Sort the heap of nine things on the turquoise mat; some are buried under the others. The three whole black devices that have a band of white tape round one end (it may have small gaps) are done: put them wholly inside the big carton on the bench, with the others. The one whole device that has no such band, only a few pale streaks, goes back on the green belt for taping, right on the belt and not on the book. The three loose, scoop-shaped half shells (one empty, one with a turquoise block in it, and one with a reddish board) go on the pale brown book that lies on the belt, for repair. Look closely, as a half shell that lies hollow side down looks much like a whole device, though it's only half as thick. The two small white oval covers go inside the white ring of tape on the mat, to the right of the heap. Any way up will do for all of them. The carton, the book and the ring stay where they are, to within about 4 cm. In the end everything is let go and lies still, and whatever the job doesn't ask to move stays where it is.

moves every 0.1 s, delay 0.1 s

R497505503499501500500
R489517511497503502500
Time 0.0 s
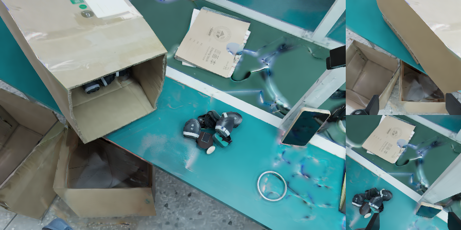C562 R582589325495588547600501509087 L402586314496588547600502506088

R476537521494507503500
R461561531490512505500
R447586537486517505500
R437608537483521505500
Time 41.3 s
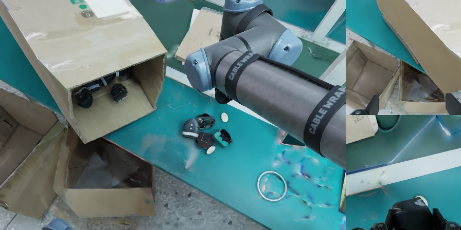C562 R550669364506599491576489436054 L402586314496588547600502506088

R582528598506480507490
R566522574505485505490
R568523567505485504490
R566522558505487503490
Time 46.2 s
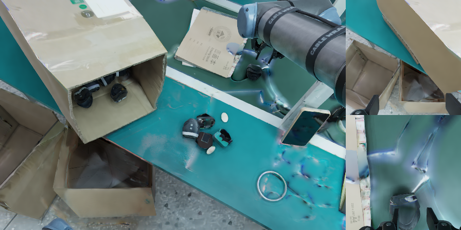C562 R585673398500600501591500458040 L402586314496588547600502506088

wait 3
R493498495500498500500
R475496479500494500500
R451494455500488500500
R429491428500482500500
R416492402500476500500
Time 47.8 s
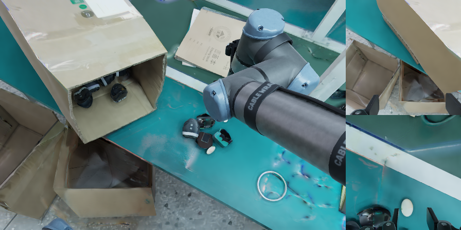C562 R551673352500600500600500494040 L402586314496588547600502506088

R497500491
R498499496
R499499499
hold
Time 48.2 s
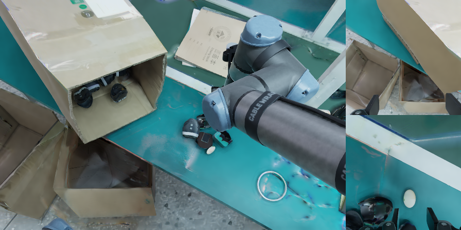C562 R550673348500600499600500496040 L402586314496588547600502506088

hold
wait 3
R500505500500500500494
R500511500500500500494
R500516500500500500494
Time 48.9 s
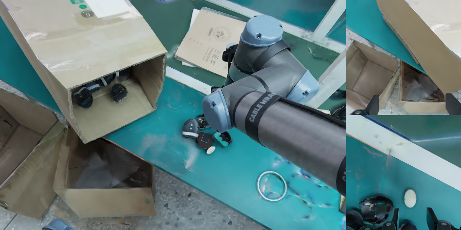C562 R549673349500600500600500497040 L402586314496588547600502506088

R501521499
R501523499
R500524499
R500524499
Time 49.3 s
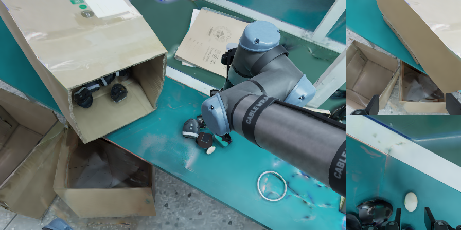C562 R549677349500600500600500497034 L402586314496588547600502506088

R500524499
R500521499
R500519499
R500517499
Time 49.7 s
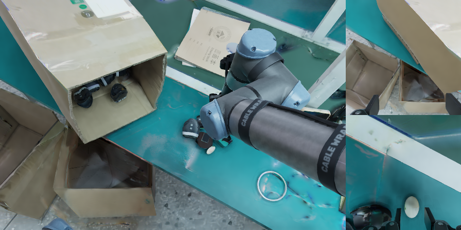C562 R549682349500600500600500497034 L402586314496588547600502506088

R501517499
R501515499
R501513499
R501510499
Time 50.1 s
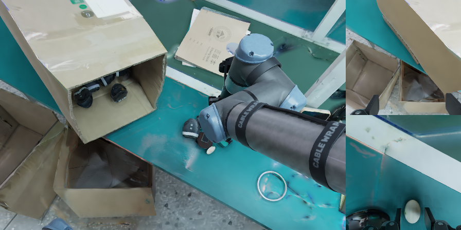C562 R549686349500600500600500497034 L402586314496588547600502506088

R500507499
R500505499500501500466
R500503500500501500466
R501502500500501500466
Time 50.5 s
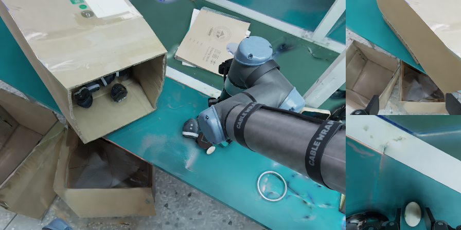C562 R549688349500600500600500496034 L402586314496588547600502506088

hold
R501502499500500500479
R501501499500500500480
R501501499500500500480
hold
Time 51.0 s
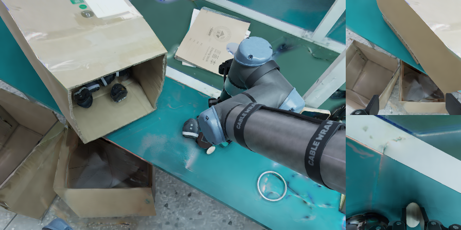C562 R549688349500600501600500496021 L402586314496588547600502506088

R501489499
R501477499
R501465499
R500455501
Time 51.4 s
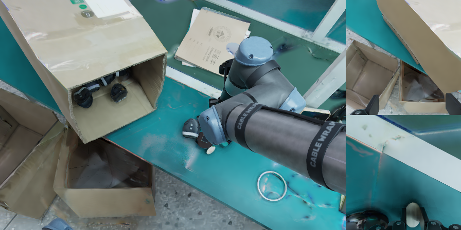C562 R549686348500600500600500496021 L402586314496588547600502506088

R500463501
R500473501
R500484501
R500491501
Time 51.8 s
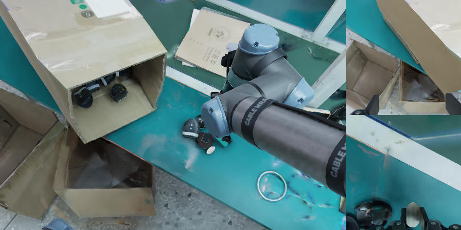C562 R549678348500600500600500496021 L402586314496588547600502506088

R500495500
hold
hold
R500502500
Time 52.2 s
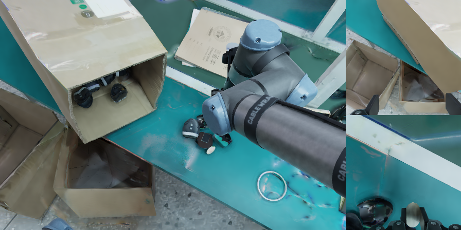C562 R549675349500600500600500496021 L402586314496588547600502506088

R500503500
R500503500
R500503500
R500503499
R500502500
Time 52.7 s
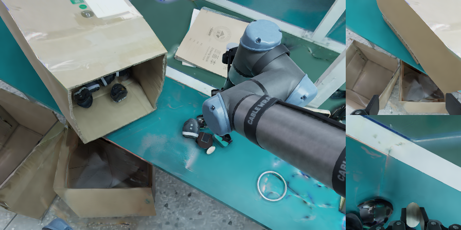C562 R549676349500600501600500496021 L402586314496588547600502506088

hold
hold
hold
hold
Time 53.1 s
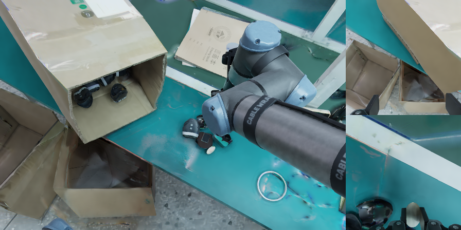C562 R549676349500600500600500496021 L402586314496588547600502506088

hold
R504497494
R515493477
R531490452500501500490
R549489424500502500490
R564494399500503500490
R553497415
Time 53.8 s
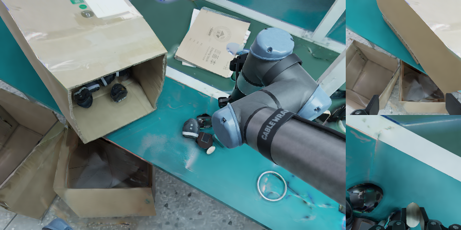C562 R557674336500600500600500495021 L402586314496588547600502506088

R558506405500503500490
R560516401500503500490
R561526397500503500490
R557531403500503500490
